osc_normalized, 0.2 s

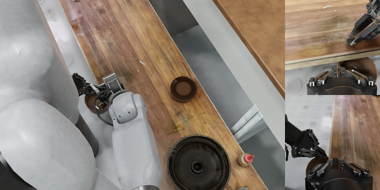R 169 119 24, -6 65 -75, 100 9 0, 15. L 139 157 -47, 63 -9 -77, -15 -99 -1, 5. Camera 106 -327 995, 17 34 -93, 90 -44 0

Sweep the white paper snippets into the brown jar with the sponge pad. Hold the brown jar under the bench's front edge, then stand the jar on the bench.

[0.095, 0.017, -0.008, 0.002, -0.001, 0.051, 0.80, 0.000, 0.000, 0.000, 0.000, 0.000, 0.000, 1.00]
